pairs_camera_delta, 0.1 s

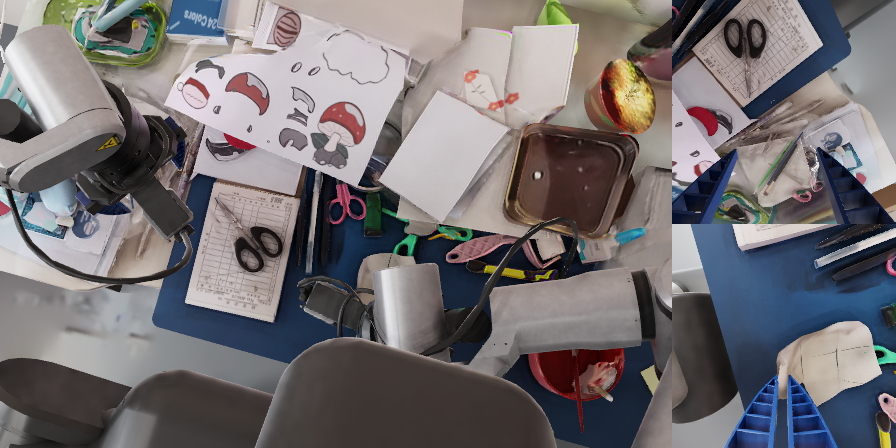R 57 142 1089, -9 12 99, 42 -89 15, 8. L -231 -50 1029, 5 24 97, -74 66 -12, 78. Camera 1152, 0 -18 -98

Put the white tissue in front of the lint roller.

R: position x=+36 y=+33 z=-3 rotation rx=-0.5 ry=-0.6 rz=-2.9 grip=-7 | L: rotation rx=+0.0 ry=+0.0 rz=+0.1 grip=-1
